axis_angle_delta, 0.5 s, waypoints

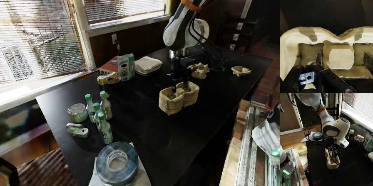R 397 -92 125, -21 10 -97, 38 92 1, 74. Camera 199 506 540, 50 -64 -58, -80 -59 -4

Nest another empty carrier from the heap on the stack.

position: 2.1 -9.5 8.2; rotation: -0.48 -0.70 0.54 2.3; gripper: 7.4
